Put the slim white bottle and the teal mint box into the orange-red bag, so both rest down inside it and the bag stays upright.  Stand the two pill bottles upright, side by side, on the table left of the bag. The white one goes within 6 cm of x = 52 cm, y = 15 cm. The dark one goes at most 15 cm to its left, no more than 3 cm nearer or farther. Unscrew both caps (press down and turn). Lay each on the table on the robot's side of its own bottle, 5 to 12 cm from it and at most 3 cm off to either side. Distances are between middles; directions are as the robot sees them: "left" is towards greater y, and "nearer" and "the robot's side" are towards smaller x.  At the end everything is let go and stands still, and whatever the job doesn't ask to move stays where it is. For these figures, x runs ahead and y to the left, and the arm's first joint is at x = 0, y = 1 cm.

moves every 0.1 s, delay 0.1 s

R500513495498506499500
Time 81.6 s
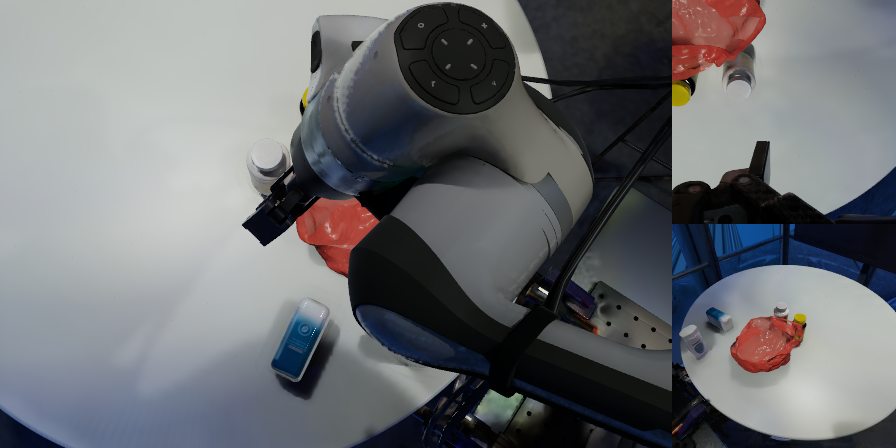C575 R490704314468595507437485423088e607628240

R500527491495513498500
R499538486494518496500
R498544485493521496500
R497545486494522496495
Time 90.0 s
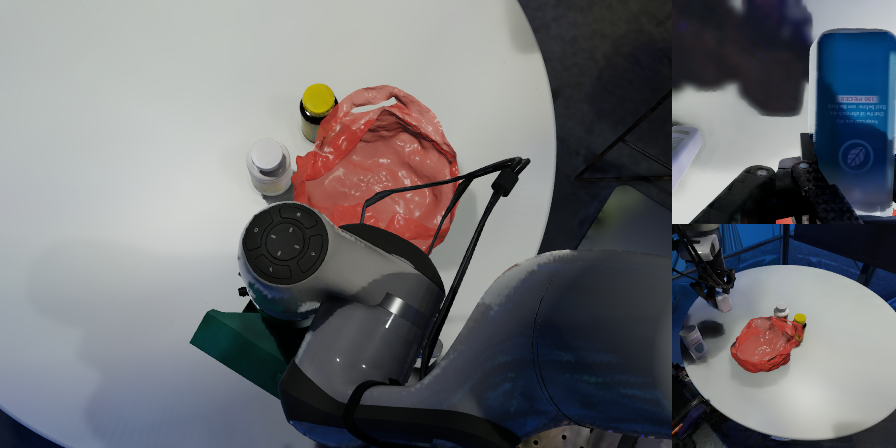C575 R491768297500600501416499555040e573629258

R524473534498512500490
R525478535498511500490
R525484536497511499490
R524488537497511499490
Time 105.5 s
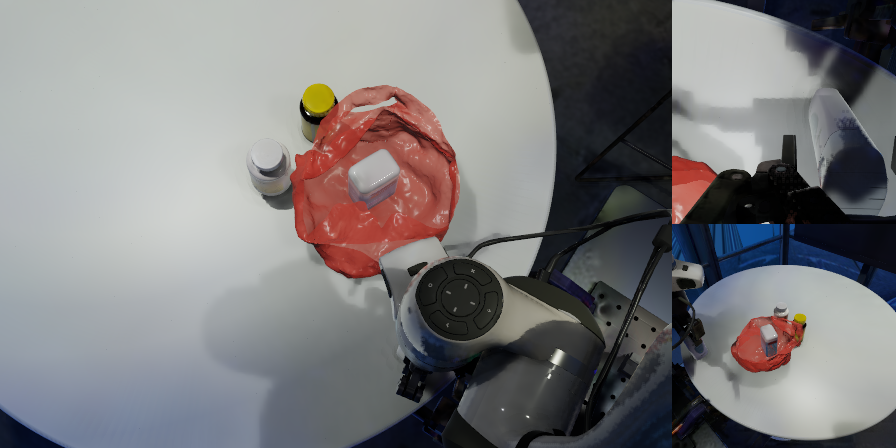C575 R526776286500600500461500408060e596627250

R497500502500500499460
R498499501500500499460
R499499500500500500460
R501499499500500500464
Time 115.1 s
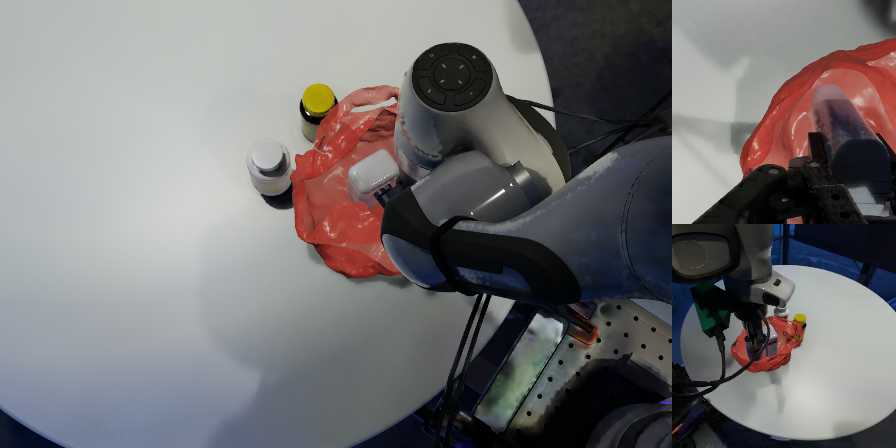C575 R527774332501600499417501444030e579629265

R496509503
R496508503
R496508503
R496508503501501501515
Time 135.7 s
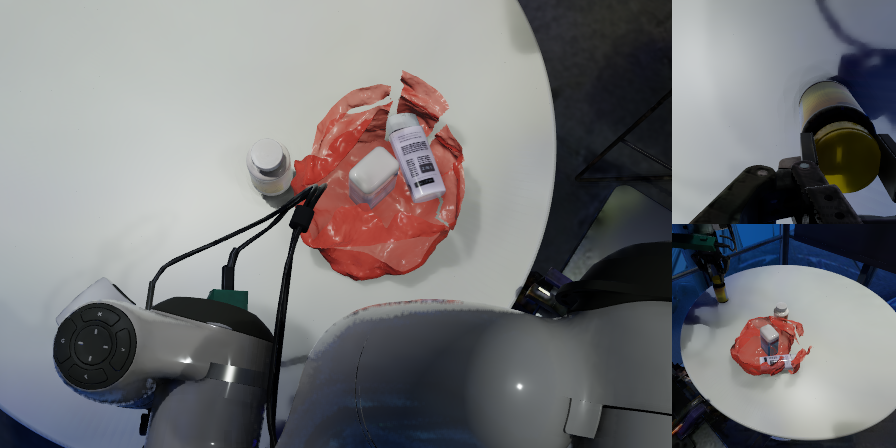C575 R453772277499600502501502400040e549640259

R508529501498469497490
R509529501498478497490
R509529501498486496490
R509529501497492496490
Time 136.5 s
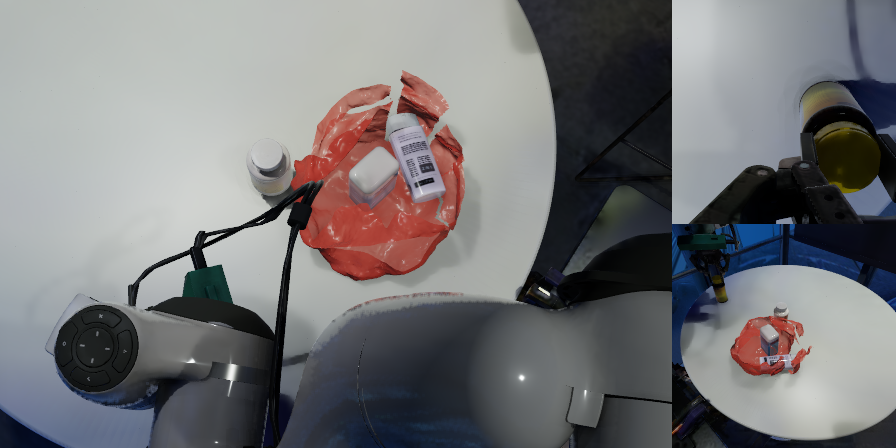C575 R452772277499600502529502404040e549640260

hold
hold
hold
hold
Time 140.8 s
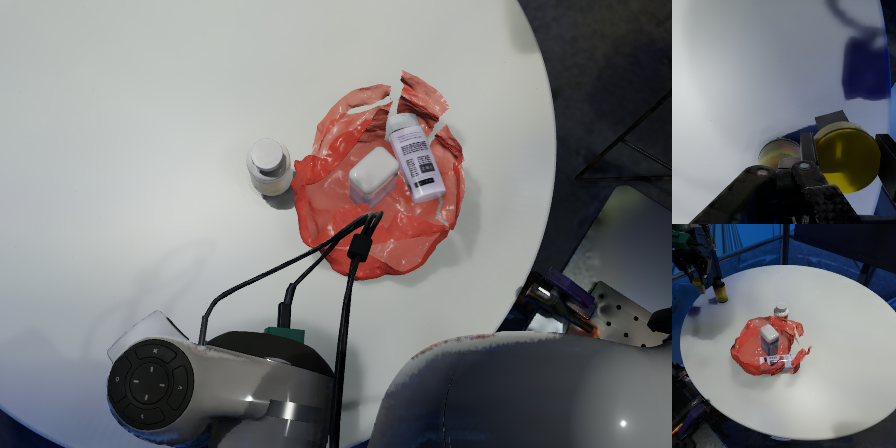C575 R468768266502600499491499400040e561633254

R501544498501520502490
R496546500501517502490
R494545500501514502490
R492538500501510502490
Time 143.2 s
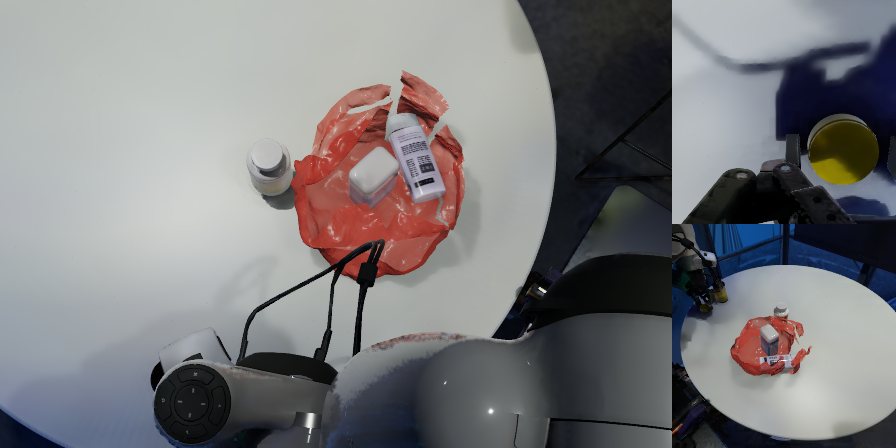C575 R469795266500600500468500405056e545643257

hold
R501498499
R501498499
R502498499
R502498500
R502498500
R502498501
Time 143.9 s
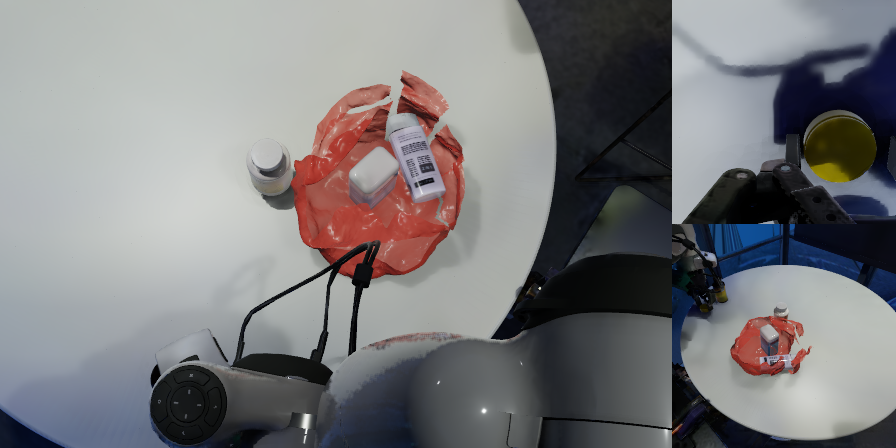C575 R469795265500600500468500405056e544643257

R502498501
R502498501
R502498500
R502498500
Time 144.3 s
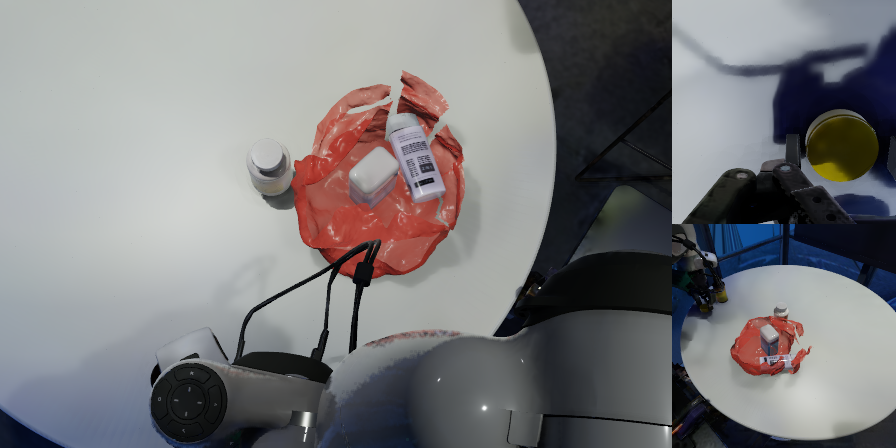C575 R469795266500600500467500405056e544643258

R502498499
R502498500
R502499500
R502499500
R503499500
R503500500
R502500500
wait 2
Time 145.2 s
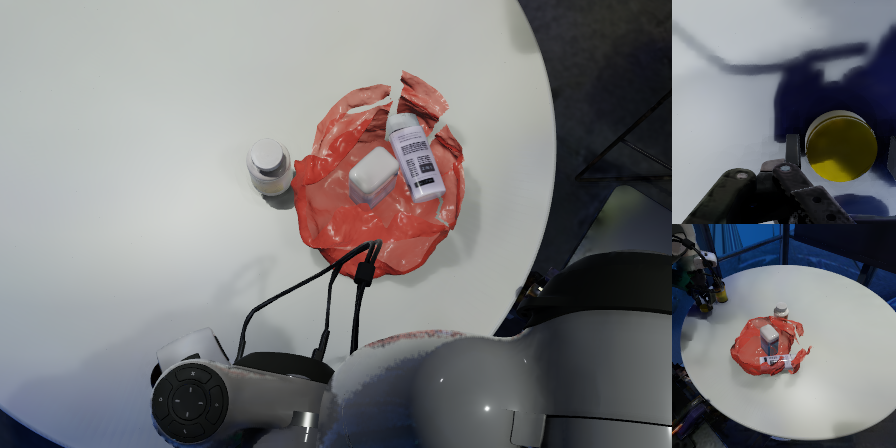C575 R469795265500600500467500405056e545643258

hold
R500485500
R500471500
R501458502
R503450503
R509450509502504502500
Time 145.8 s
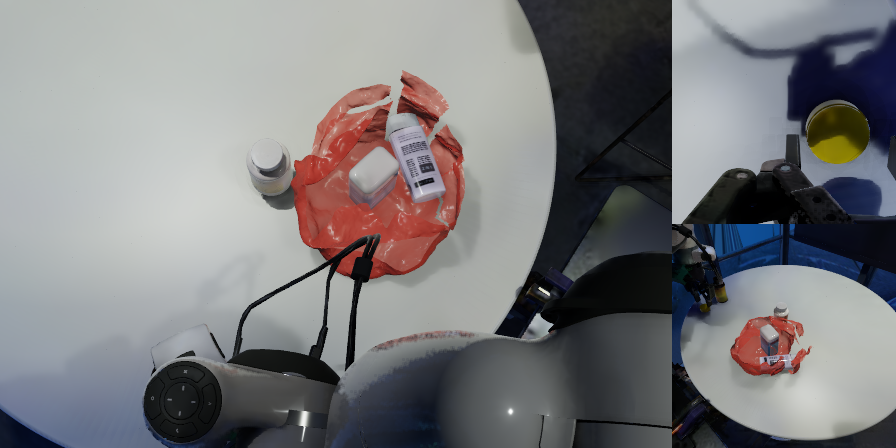C575 R469788266501600500468501405056e549640257

R515453513503508502500
R522461519504512503500
R527467525505514503500
R530475530506514503500
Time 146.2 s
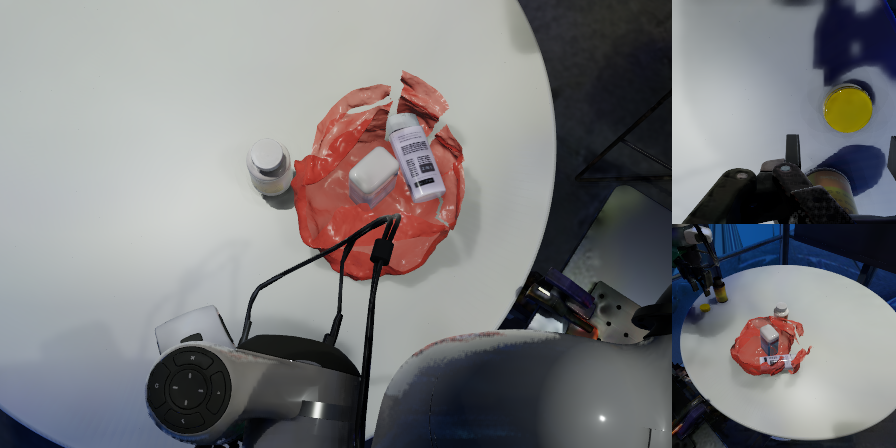C575 R472774270499600503461503408056e561633255

R531480533506514503500
R532484535506515504500
R531487535506515504500
R530490536506515505500
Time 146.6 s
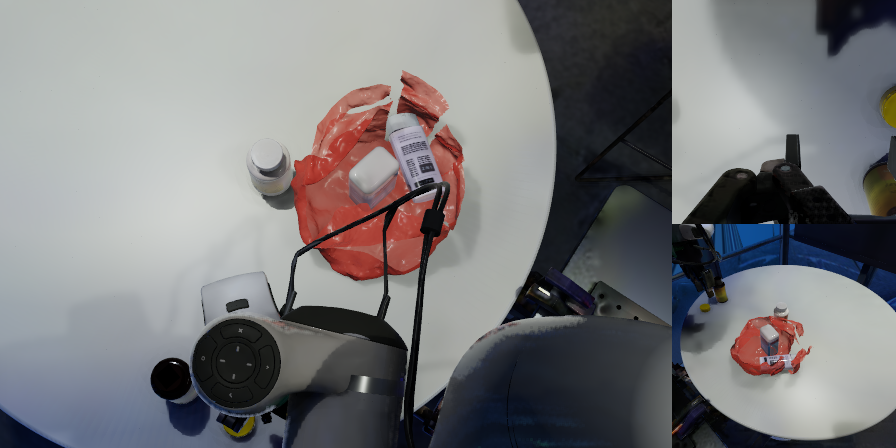C575 R482768281499600509449507415056e571630253

R528492536506514506500
R527495536506514507500
R527497535506514508500
R526498535506514508500
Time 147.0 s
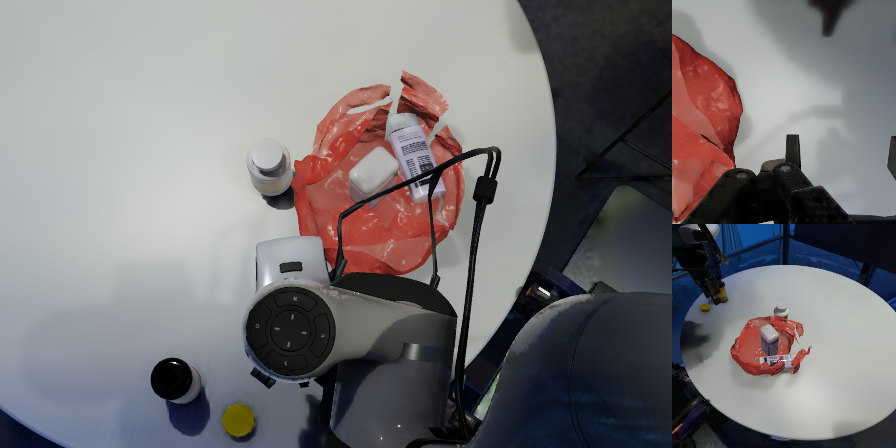C575 R492766292498599516437511423056e579628253

R526498535506513508500
R525497535505513509500
R525497535505513509500
R525497535505514509500
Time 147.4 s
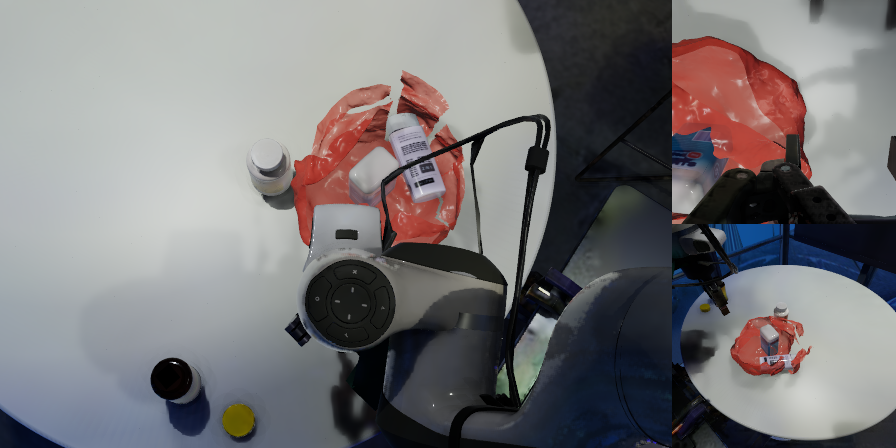C575 R502766303496597522426512433056e584627253

R525497535505514509500
R524498535505513509500
R524498535505513510500
R524499536505513510500
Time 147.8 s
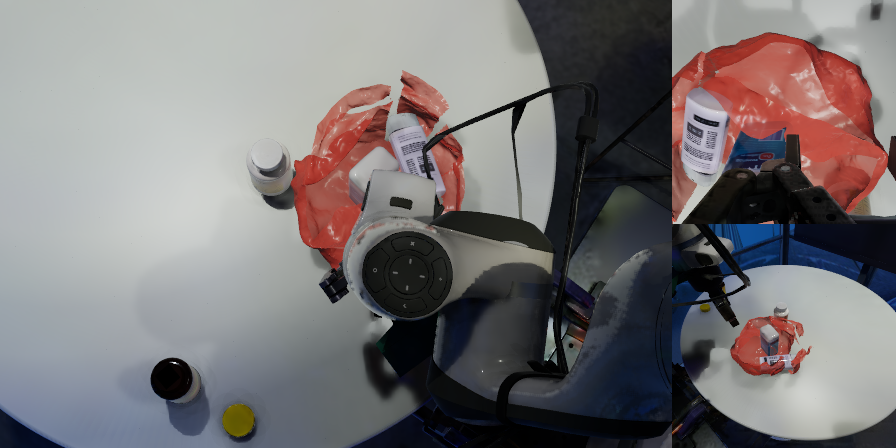C575 R511766315494596528417511445056e588627254

R524499535505513510500
R514499524503509508500
R512499522503508508500
R509500520502507508500
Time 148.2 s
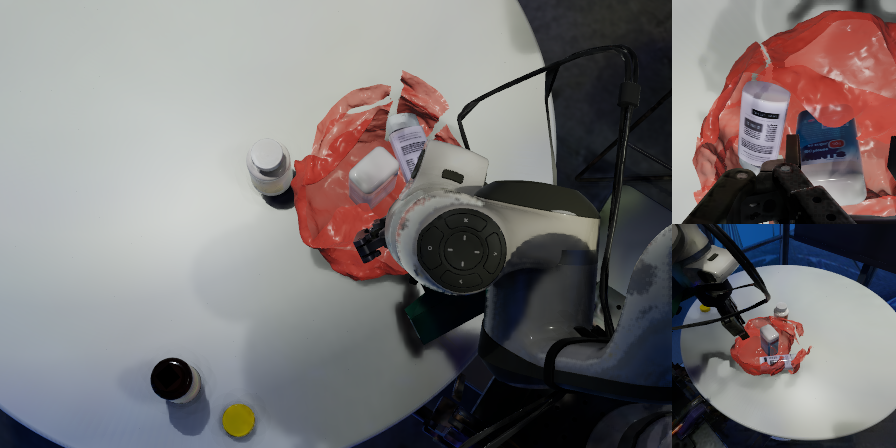C575 R520766325492594534411509456056e589627254

R509501520502507508500
R505502515501505506500
R502504513500505506500
R500506511500504506500
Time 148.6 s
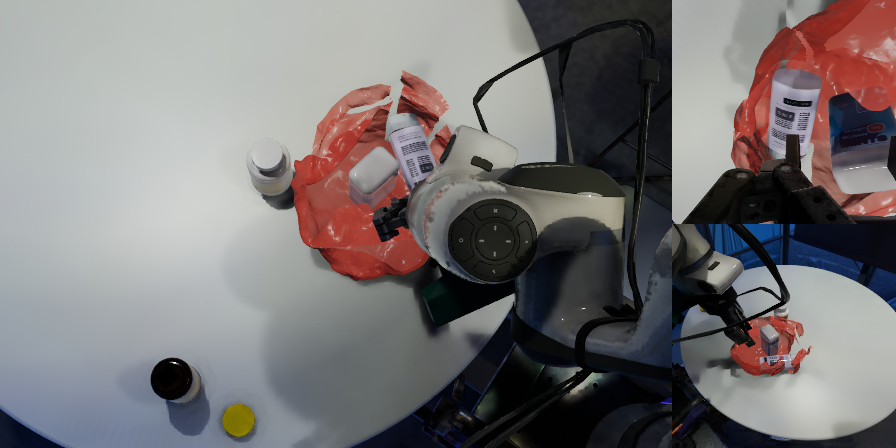C575 R525766330491592538408506462056e590627255

R499507511500504506500
R498507511500503505500
R496507511499503505500
R494506512499502505500
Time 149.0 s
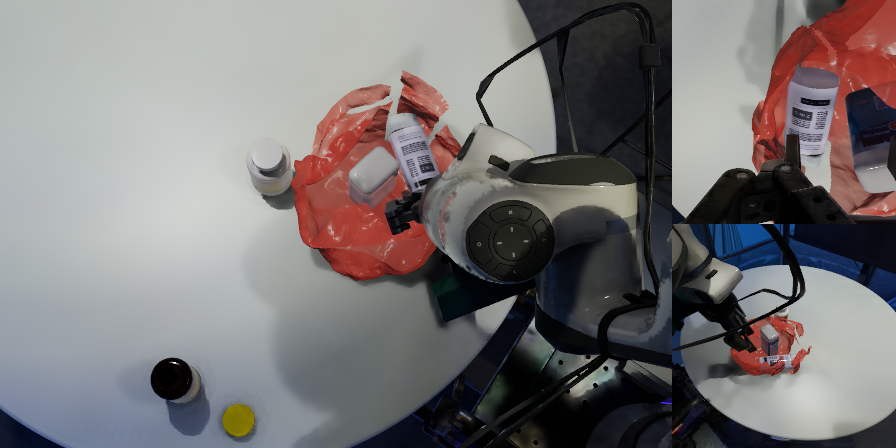C575 R528767332490591540406505466056e590627256

R493506513499502505500
R494506513499502505500
R492506511499501504500
R491505508499501504500
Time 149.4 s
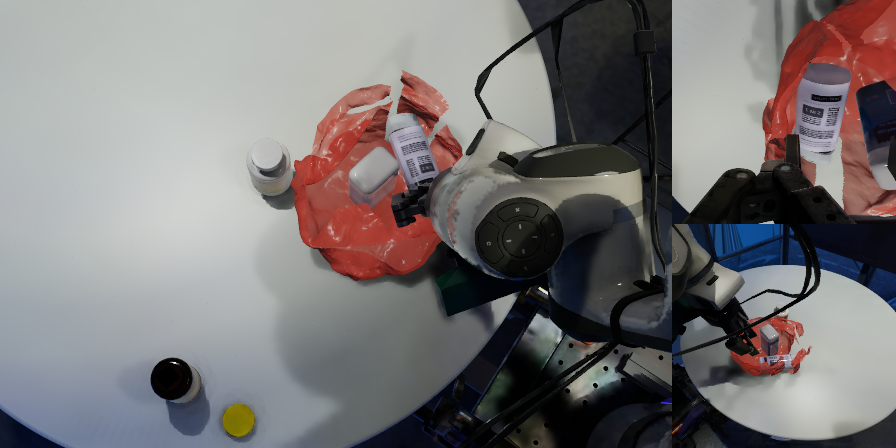C575 R530767334490590541405504468056e589627258

R489505506498500503500
R488504505498500503500
R488504505498499503500
R488503504498499503500
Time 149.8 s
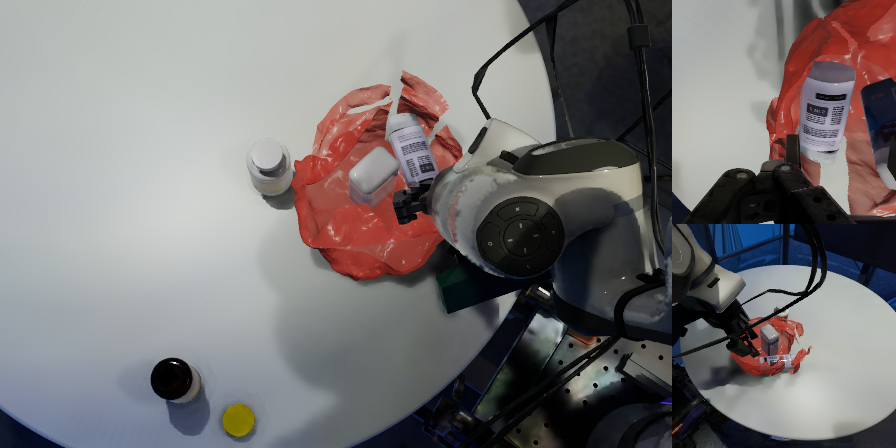C575 R530768335489590542405503469056e589627259

R490504504498500503500
R494504503
R496503501
R498501500
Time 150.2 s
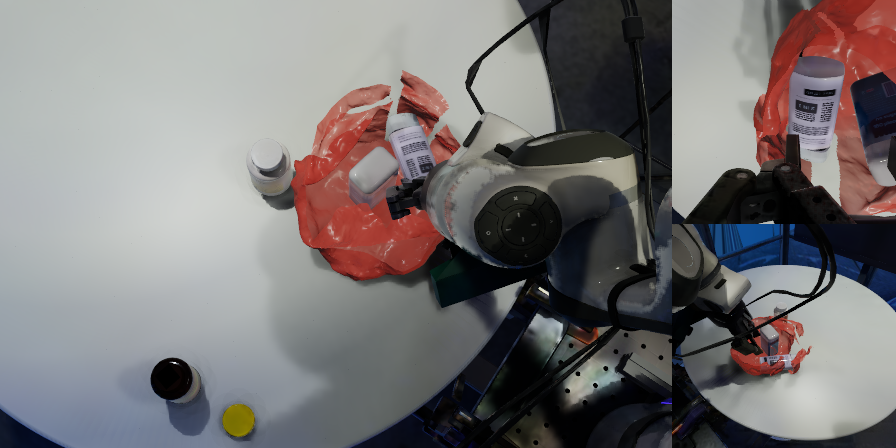C575 R528769336487591540405500469056e587627261

hold
R500498499
R500497499
R500497499
R500497499
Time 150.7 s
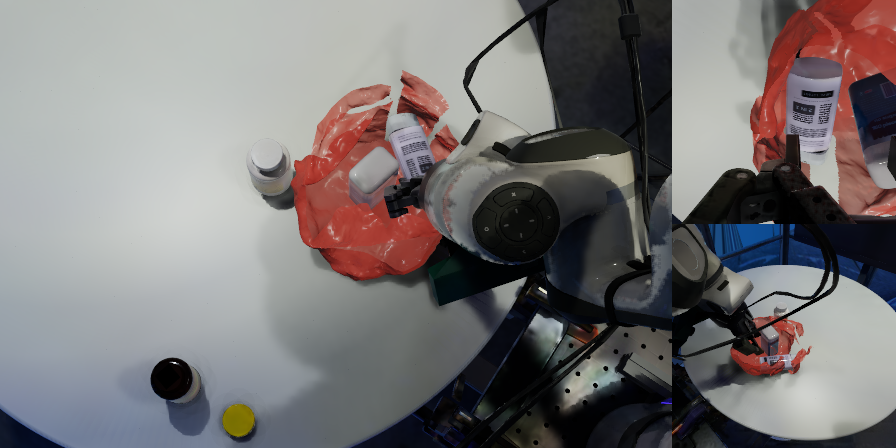C575 R527769336487591540405500469056e586628262

R501497499
R501497499
R501498499
R502498499
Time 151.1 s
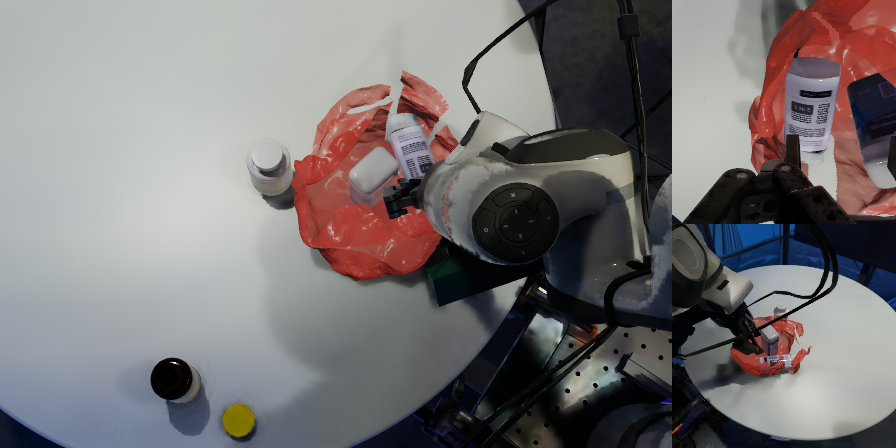C575 R527769336487591540405500469056e586628262

R502499499
R502500499
R502500498
R503501498
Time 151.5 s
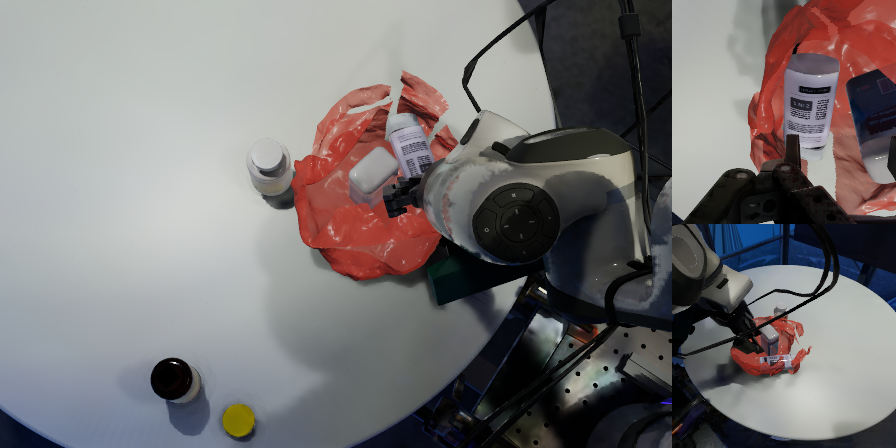C575 R527769336486591540405500469056e587628262

R503501498
R502500499
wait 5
R501504501
R500507500
R500509500
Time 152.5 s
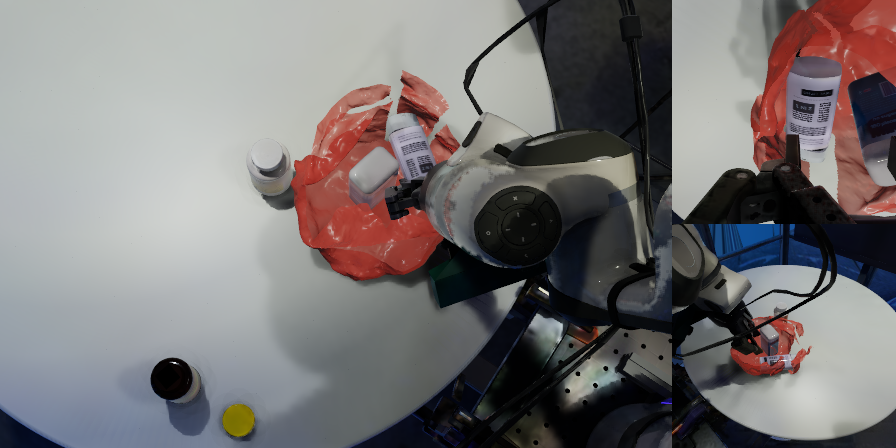C575 R528769336487591540405500469056e587628261

R499512502
R499514503
R498515505
R497516507
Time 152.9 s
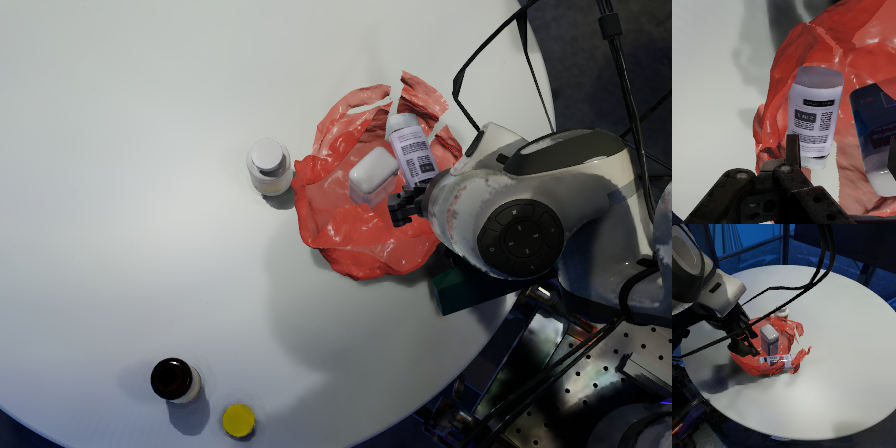C575 R529770334487590541405500469056e587628262

R496517508
R495517508
R495516507
R495516507
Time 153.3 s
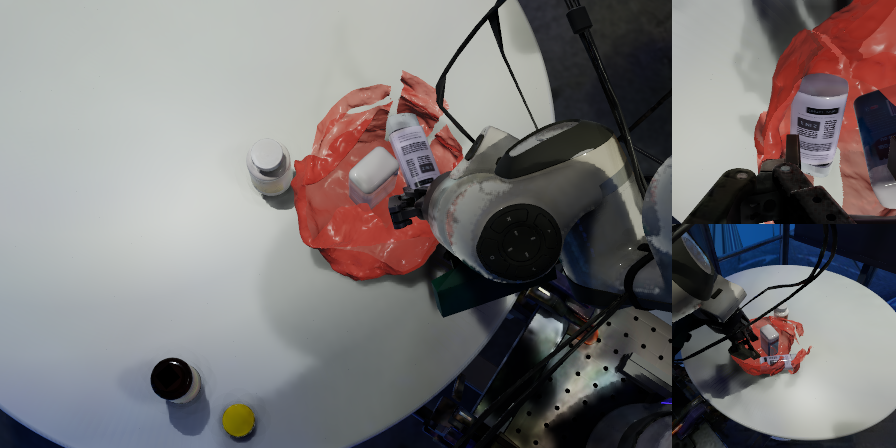C575 R529773335487590542405501469056e585628265

R496517506
R496517506
R497518505
R497518505
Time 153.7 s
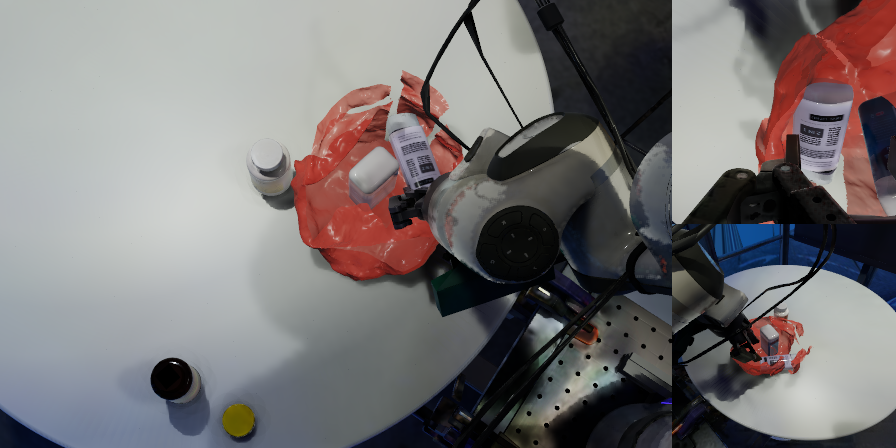C575 R529775335487590542405501469056e582629268

R497519505
R497519505
R496519505
R496519504
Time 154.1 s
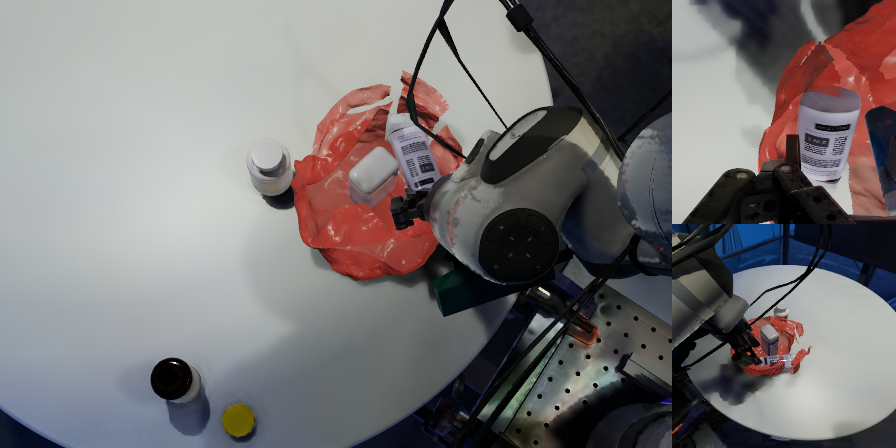C575 R530778336487590542405501469056e580630271

R496517504
R496517504
R496517504
R496518504
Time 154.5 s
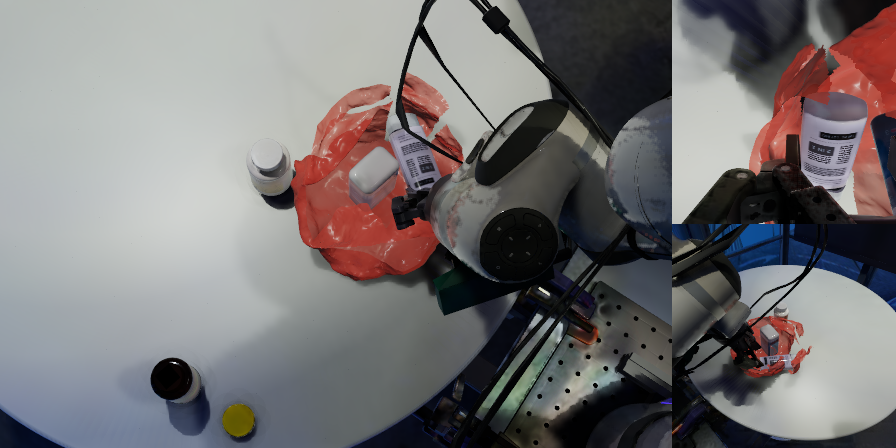C575 R530780337487590542405501469056e579631274

R496519505
R497519505
R497519505
R497520504497499500500
